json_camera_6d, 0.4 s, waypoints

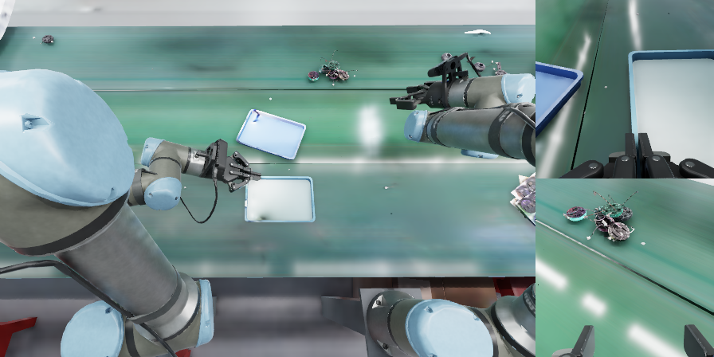R 431 -271 835, -41 -27 87, 82 -52 23, 75. L -36 -6 798, 86 21 46, 0 92 -40, 6. Camera 749, 0 -40 -92
{"right": {"position": [0.431, -0.271, 0.835], "rotation": [-0.389, -0.810, -0.440, 0.823, -0.520, 0.228], "gripper": 0.075}, "left": {"position": [-0.036, -0.006, 0.798], "rotation": [0.503, -0.345, -0.792, -0.004, 0.916, -0.401], "gripper": 0.006}}

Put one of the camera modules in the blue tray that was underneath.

{"right": {"position": [0.533, -0.341, 0.881], "rotation": [-0.216, -0.922, -0.322, 0.957, -0.266, 0.117], "gripper": 0.074}, "left": {"position": [-0.036, -0.006, 0.798], "rotation": [0.504, -0.344, -0.792, -0.006, 0.916, -0.402], "gripper": 0.000}}
